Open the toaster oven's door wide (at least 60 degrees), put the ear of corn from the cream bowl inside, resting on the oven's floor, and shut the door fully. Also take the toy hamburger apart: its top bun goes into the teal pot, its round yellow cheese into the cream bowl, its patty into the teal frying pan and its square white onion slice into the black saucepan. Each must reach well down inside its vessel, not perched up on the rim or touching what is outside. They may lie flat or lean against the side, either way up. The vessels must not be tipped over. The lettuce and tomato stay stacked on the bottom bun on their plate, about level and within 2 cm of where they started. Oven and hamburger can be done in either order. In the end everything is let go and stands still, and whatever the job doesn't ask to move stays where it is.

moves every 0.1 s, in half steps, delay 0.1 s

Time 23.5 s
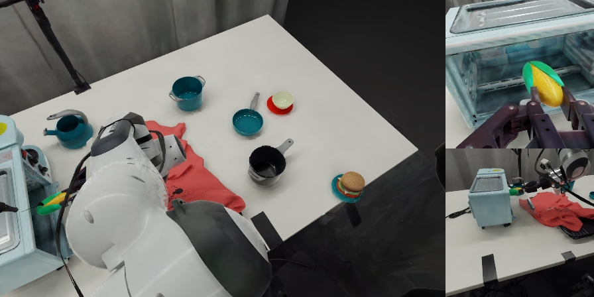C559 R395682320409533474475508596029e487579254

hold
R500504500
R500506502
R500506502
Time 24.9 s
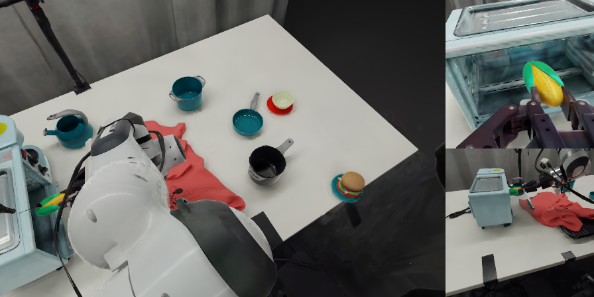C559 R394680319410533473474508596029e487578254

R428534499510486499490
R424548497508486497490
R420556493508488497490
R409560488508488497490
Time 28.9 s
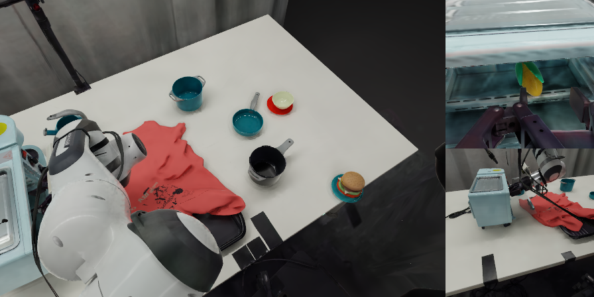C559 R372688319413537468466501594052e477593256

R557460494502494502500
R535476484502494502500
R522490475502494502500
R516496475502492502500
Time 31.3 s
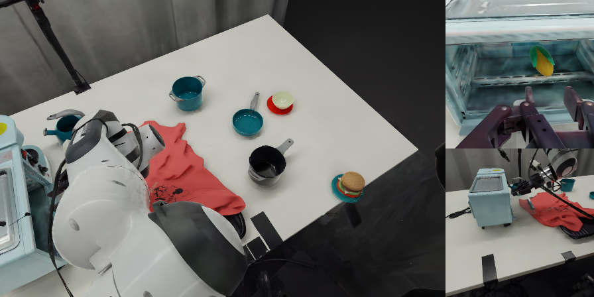C559 R387686319416541465461500592041e482585256

R581506489507498486489
R593508486507498484492
R573502489507500488500
R575504487507500488489
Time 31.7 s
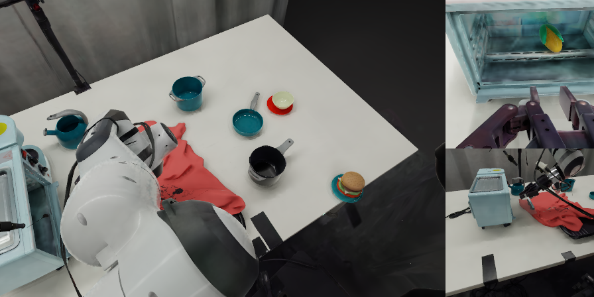C559 R398690318420547464459501591030e485582256

R579508485509498487489
R591514484509498483490
R569506488509500487500
R571506491509500487489
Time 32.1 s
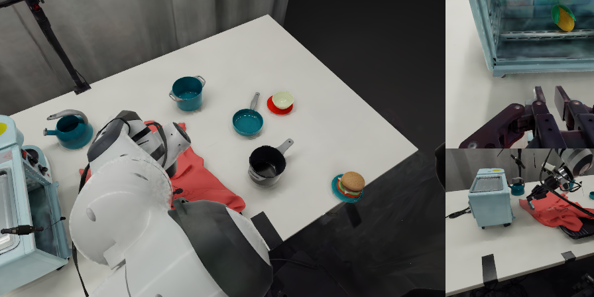C559 R409693317423553463457501590019e487579255

R577508491511500485489
R589514490511498481491
R569508492511500487500
R563518492511500487491
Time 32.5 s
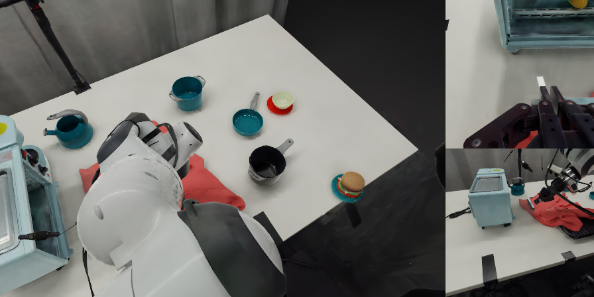C559 R420696316428559463456502590008e489576253

R563532490511500485491
R565544490511500483493
R539560489511500485500
R511570489511502487500
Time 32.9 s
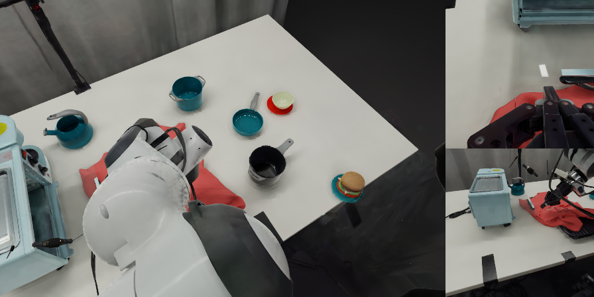C559 R429701314432564464455502589000e489575253

R489584489509502489500
R457552485506502494500
R435518482
R431490489506504502500
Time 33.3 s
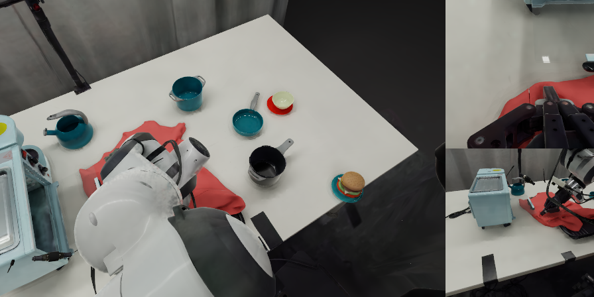C559 R429710309436568464453503588000e487577252

R430438495501506508500
R434398498497508514500
R430368491493510518500
R419346483490510523500
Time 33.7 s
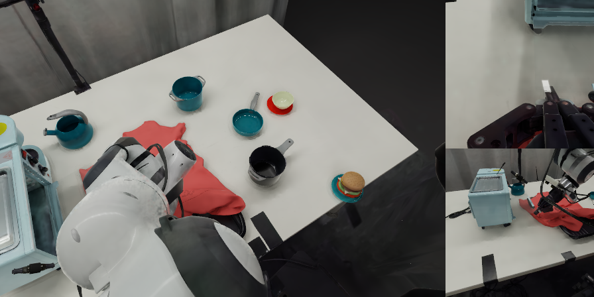C559 R421707306435567463452501587000e485577250

R435376480491508519500
R422390465487508521500
R409404452482508525500
R399420447482506527500
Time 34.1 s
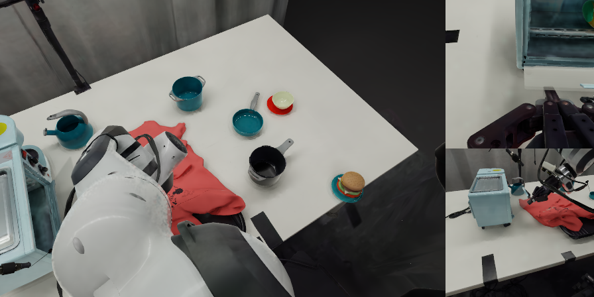C559 R410689303428558462453499588000e490570246

R397432447482506527500
R411448458487506521500
R430462473489506515500
R445470484491506511500
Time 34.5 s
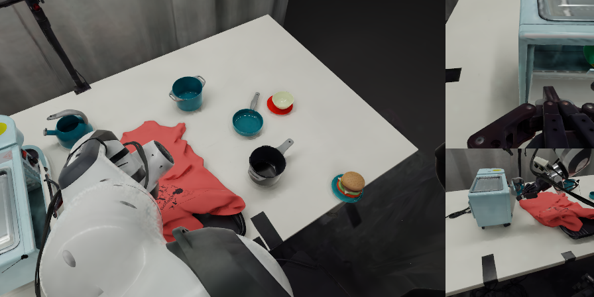C559 R398682295422547459453500588000e490570244

R454478493493506508500
R458482495496506506500
R462486498496504504500
R462490500498504504500
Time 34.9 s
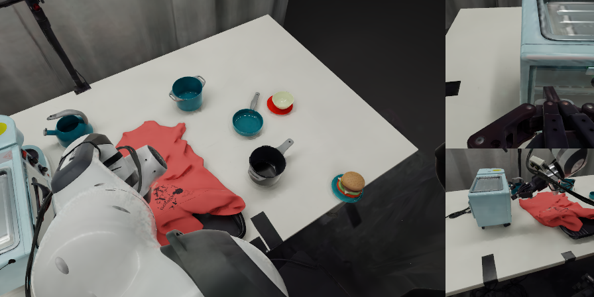C559 R393680292420544458453499588000e490570244

R468492504498506502500
R474494506498506502500
R476494506498506502500
R476494506498506502500
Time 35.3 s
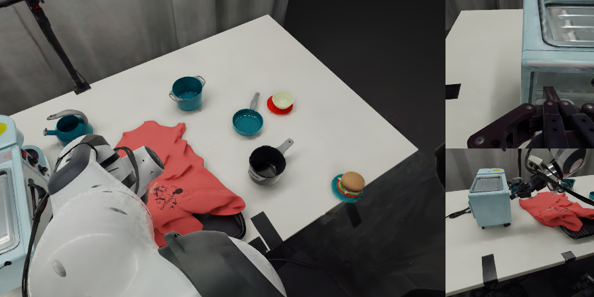C559 R392679292420543458453499588000e490570244

R499480520498506502500
R518468529498506502500
R528464532498506500500
R557438542496506500540
R583416546496504500540
R576426533496502500540
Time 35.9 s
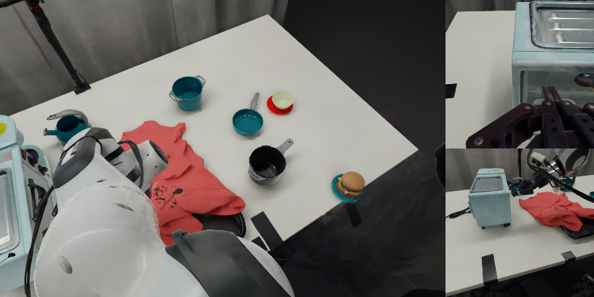C559 R395676296419543459454498589008e491568244

R557444518494502500540
R534468500494502500540
R519488489494500498540
R515496489496500496540
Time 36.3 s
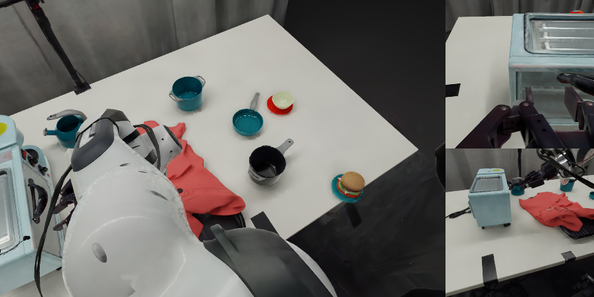C559 R402668301418542460455498589046e497565244

R513496491496500496537
R511492493496500498527
R508490497498500500518
R506492498500500500509
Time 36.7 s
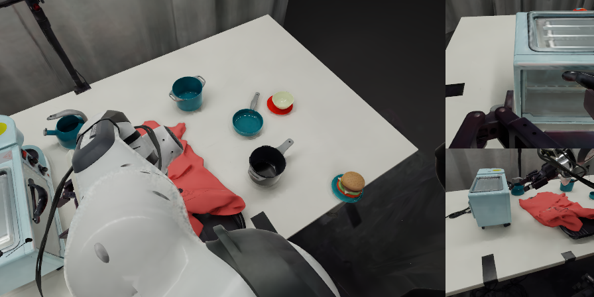C559 R403668300419542459455500589084e497564243

R504496500
hold
hold
hold
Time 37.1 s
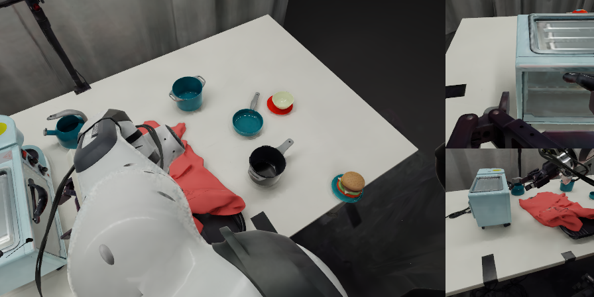C559 R403667299419542459455500589088e498564243

hold
hold
R500502504
R500502504
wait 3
R513508517504502498500e500502504
R554524560512504493500e505504514
R620546620527508484500e514506529
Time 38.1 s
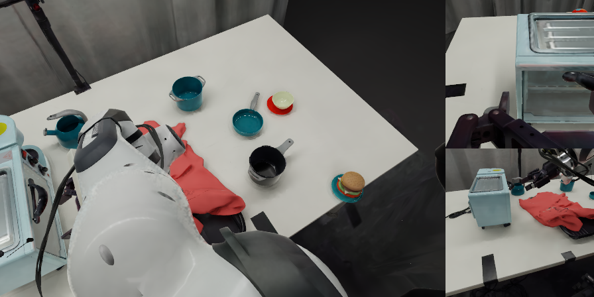C559 R405668300419543460455500589088e499564243

R702570684542510473500e525508546
R668556651535508478500e519510541
R729564675540508473500e527512550
R800572690549506459500e534514556
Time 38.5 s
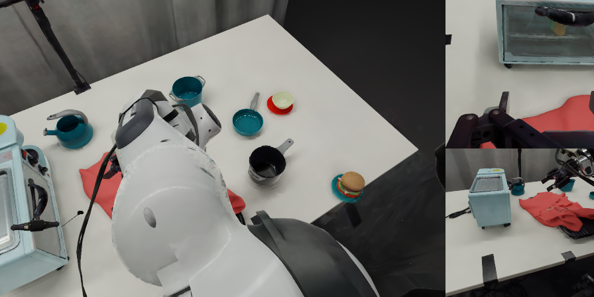C559 R430675322424558472460491591088e502564248

R739562646538502464500e523516548
R813556651541502457500e535516554
R710538600528498468500e519516539
R802538604533496452500e531518546
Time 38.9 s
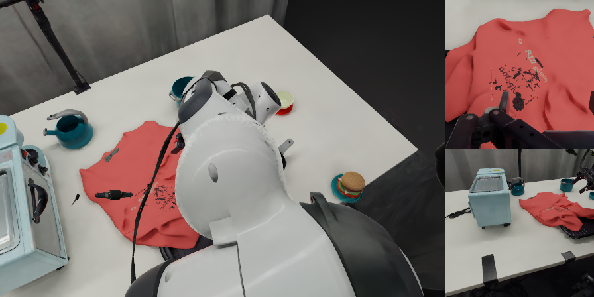C559 R474682344436576488461482590088e508564253

R716528574524494464500e520516537
R816524569525494450500e537518545
R727518549518494463500e526516536
R817508533517492451500e539518543
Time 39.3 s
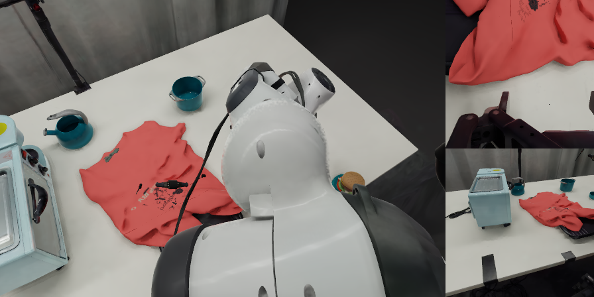C559 R515685354454589498457480588088e514565258

R723504521510492465500e526516534
R795494499509490452500e538518537
R704496499506490466500e526516530
R756486479503488458500e534516532
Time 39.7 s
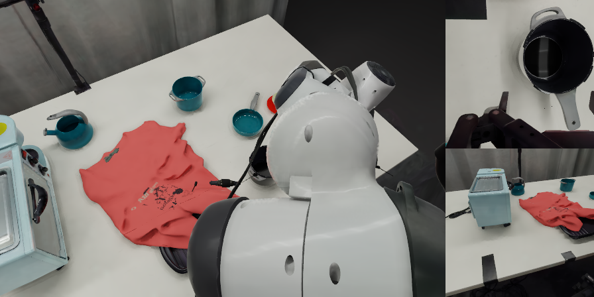C559 R556684354473596502453485587088e520565261

R771476460499488456500e538516531
R708480470498488464500e528516526
R683478464498490470500e527514524
R626486478497488478500e517514519
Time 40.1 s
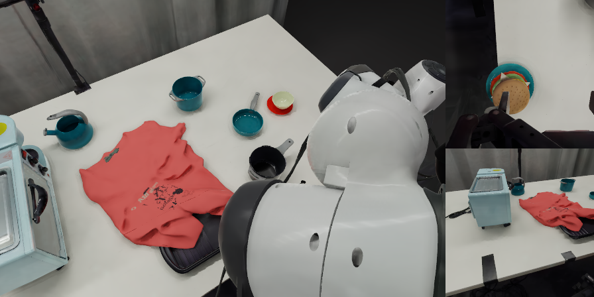C559 R592680346491600501450495586088e526566263

R579494493497490482500e507514518
R544500507499490488500
R521504515499490492500
R513506517500490494500
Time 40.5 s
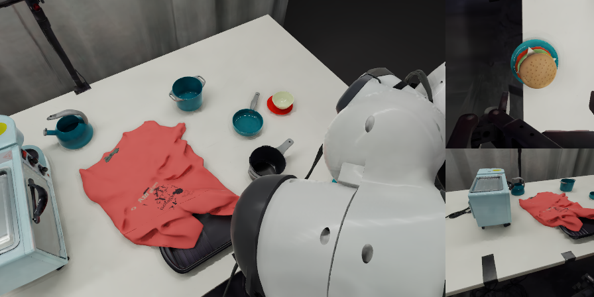C559 R603678342498600500448499586088e528566264

R513504517500492494500
R511504517500492496500
R509504515500494496500
R505504510
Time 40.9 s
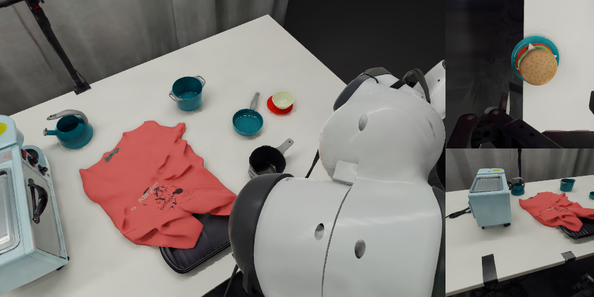C559 R604678344500600499446500584088e527567265

R504504506
R502502504
R500500502
hold
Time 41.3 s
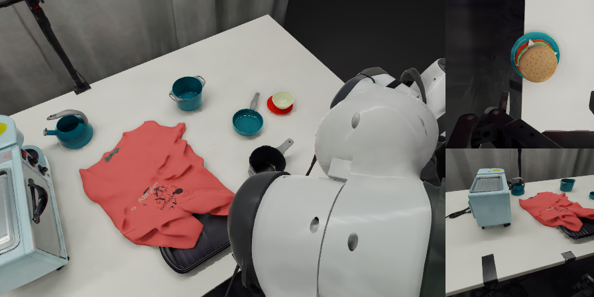C559 R605679345501600499445501584088e527568266

hold
hold
R496500500
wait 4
R498528502494500504500
R498558504488500507500
R502584506479502509500
